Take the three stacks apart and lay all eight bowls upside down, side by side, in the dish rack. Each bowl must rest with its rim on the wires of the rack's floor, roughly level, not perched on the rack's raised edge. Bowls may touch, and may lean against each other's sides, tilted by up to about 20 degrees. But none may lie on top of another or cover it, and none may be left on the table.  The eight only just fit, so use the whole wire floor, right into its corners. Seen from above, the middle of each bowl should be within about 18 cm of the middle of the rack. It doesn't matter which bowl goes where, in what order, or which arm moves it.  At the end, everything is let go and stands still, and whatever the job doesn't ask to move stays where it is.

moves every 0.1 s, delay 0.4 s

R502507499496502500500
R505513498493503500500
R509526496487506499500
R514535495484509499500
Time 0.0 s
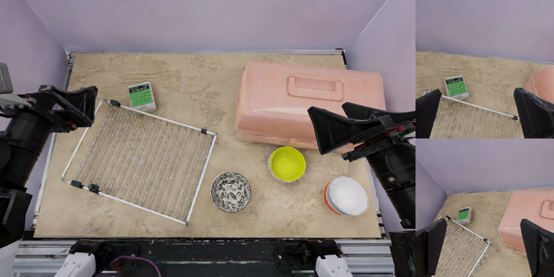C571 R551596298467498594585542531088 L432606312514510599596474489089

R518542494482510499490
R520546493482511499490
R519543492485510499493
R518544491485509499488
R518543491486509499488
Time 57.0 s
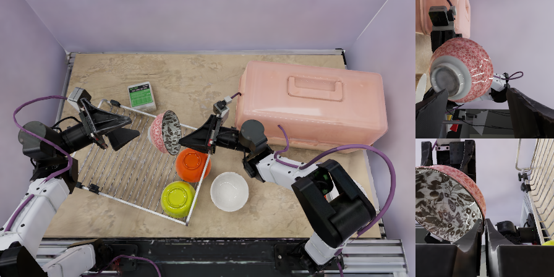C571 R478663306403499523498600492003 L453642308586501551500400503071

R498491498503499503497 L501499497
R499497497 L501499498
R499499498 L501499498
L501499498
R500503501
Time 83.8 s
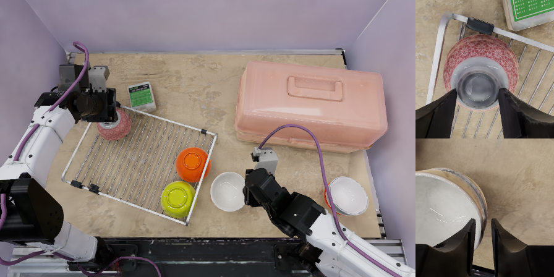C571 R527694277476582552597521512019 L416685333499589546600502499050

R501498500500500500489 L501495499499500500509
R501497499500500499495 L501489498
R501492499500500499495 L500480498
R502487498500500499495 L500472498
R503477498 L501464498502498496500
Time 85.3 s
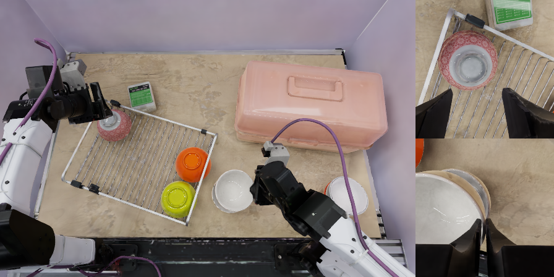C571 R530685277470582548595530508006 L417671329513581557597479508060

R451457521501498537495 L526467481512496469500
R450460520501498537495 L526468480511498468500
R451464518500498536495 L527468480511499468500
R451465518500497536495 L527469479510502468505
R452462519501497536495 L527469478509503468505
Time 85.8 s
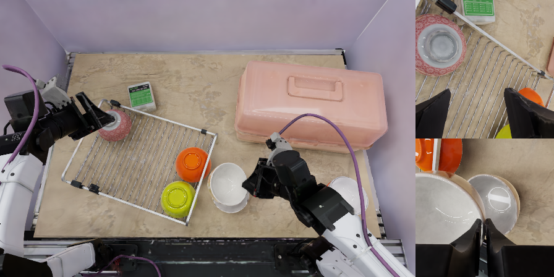C571 R523680280448574544583555504006 L423665320530566569584448514066

R451459521502497537495 L527468478508506468506
R450456521503497538495 L528469477507508468500
R449453520504497538495 L528469477506511468500
R449451519505496538495 L529470476505513469500
R448447516507495539495 L529471476504515471500
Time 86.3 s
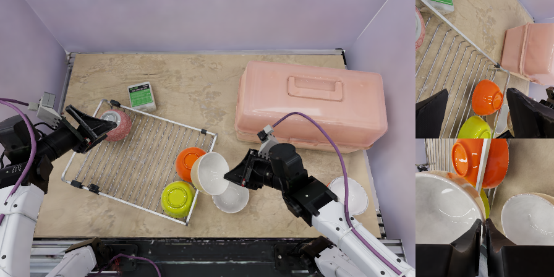C571 R509678285429557541562578499006 L430659312548545575560421510071

R449445515508495539495 L529471475503517473500
R462447510508496532495 L522474481503514480500
R466446507509496530495 L521476484502514484500
R470445506510496528495 L521479486500514487500
R470449506510496527495 L521485488498514488500
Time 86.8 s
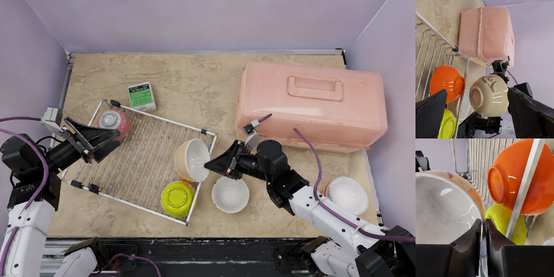C571 R495676293415535540536593494006 L439655305567521571528404502073

R473453505508496524495 L520490489497513489500
R476450505509497523495 L517492491497511491500
R478445506511498522495 L514493493497508493500
R479445506512499521495 L513492494498507495500
R481450506511499519495 L512494495498506496500
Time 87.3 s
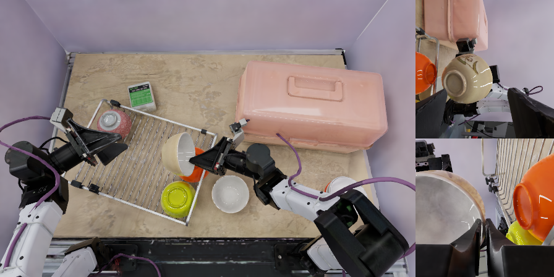C571 R485675295410517539516598493006 L445649301579507561510401498073

R482454506510499517495 L512496496497506496500
R483456507509500517495 L511498497496506496500
R485457507508501516495 L509499497496505496500
R488457506508501514495 L507499497497503497500
R491458506508501513495 L506498497497502498500
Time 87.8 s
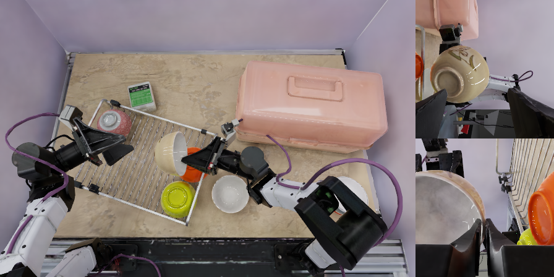C571 R480672295407507537506600495006 L448648299584502554504400498073

R492458506509501512495 L505498497498502498500
R492459506509501512495 L505498498497501499500
R492459506508500512495 L505498498498501499500
R494463505508500511495 L504499499497501499500
R497473502506500508495 L502499500
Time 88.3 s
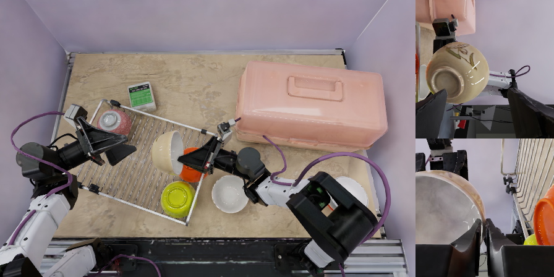C571 R477672296407504537502600495006 L450648299586501551501400499073

R500486500503500505495
R500495499
R500498499
L500498500
R500502500 L500498500
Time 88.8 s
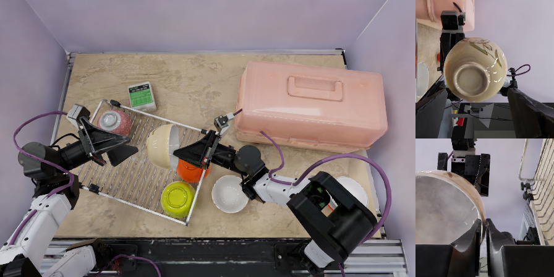C571 R475663297407493537493600501006 L451648298587501549501400500073

R500503501
R500502501
R501502501
R501502501
R500502500
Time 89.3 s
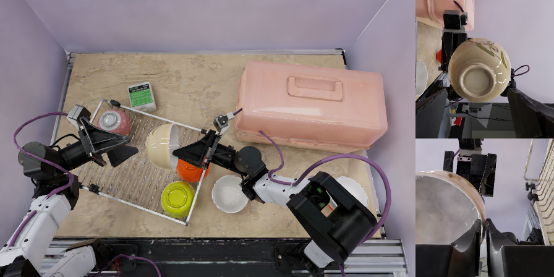C571 R475661297407490537490600502006 L451648298587501549500400502073

R500502500
R500502500
R501502500 L505500501501500499500
R500502500 L510501502501501499500
R500502500 L514502502502501498500
R500502500 L514504503501501497500
L513505504
L513505503
L511505502499497499500
L509506502499497500500
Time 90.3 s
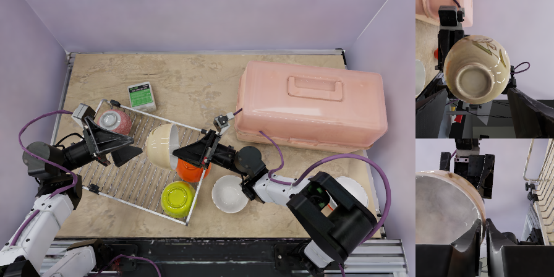C571 R475661297408491537491600502006 L455647297589500546500400500073

L508506502499496500500
L506507501499497500500
L506507499
R499500496 L507507497499500500493
R498500495 L509507496499501500493
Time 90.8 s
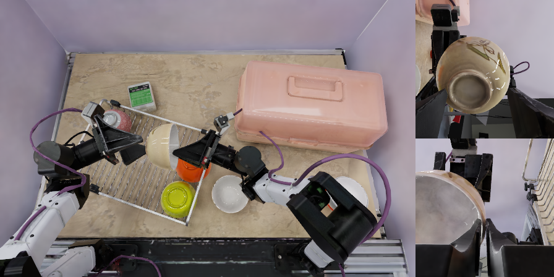C571 R475661298408491538491600501006 L460646298589498546498400500073

R499500496 L510507495499501501489
R498502495 L510506494500502501494
R497502494 L509506493500502501493
R497503493 L508505492500503500500
R496503493500497499495 L508505492500504500500
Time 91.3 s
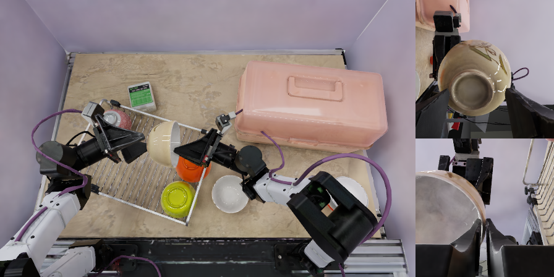C571 R476661299409490540490600502006 L460647300587498550497400500067

R496503493500497498495 L508504491500504500500
R496503493500497498495 L508504491500504500500
R496503493500497499495 L507504491500504500500
R496503493500497499495 L507504491501504500477
R496503492500497499495 L507504491501504500477
